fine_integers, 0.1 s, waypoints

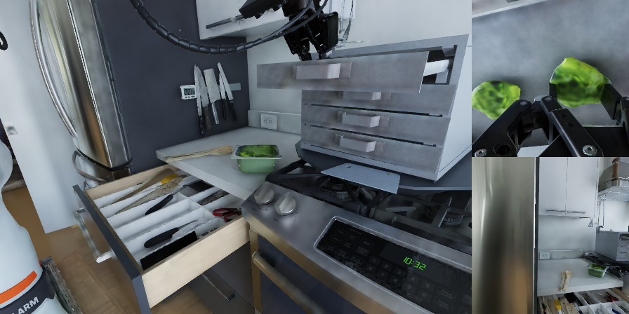R 591 -234 336, 34 -13 -93, 36 93 0, 50. Camera 60 -500 339, 66 67 -33, 69 -72 -7
59127,-23385,33615,5062,27270,-977,4957

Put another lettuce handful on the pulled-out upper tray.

59619,-23805,33581,5095,27240,-999,4996
